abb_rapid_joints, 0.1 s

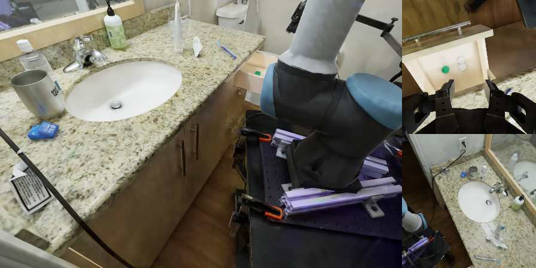R joints -290 -80 107 -109 -71 107, 37 -536 121, 34 1 -94, 58 79 22, 45. Camera 297 349 372, 7 -69 -72, -99 -13 4
MoveAbsJ [-289.6,-80.4,106.8,-109.2,-71.0,107.1], vmax, fine, tool0;
g_MoveTo 45.1;

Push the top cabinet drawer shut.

MoveAbsJ [-295.2,-74.4,108.9,-110.2,-63.2,113.0], vmax, fine, tool0;
g_MoveTo 45.2;
